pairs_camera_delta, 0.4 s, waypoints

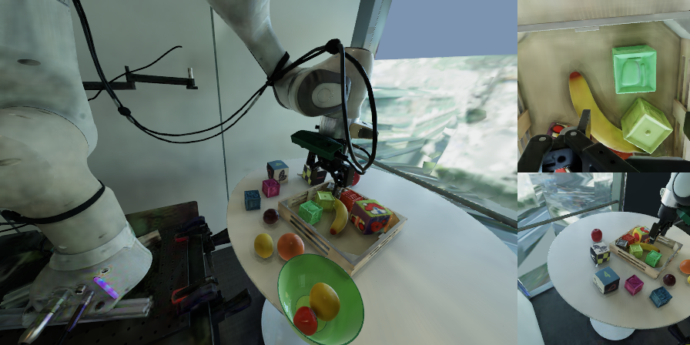R 201 45 528, 0 86 51, -47 -45 76, 88. Camera 427, 2 -88 -48

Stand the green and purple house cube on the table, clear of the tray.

position x=+156 y=+8 z=-22 rotation rx=-2.2 ry=+15.4 rz=+10.1 grip=+1
